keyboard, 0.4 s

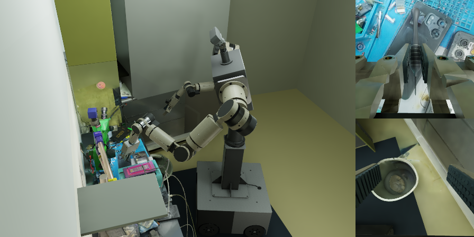R -110 1398 2133, -59 81 3, 5 1 100, 76. L -294 1216 1380, -30 90 32, 74 0 67, 12. Base. Camera 1257, 0 56 83, 100 0 0

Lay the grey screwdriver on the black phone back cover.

L> a1 f4 s2 x12
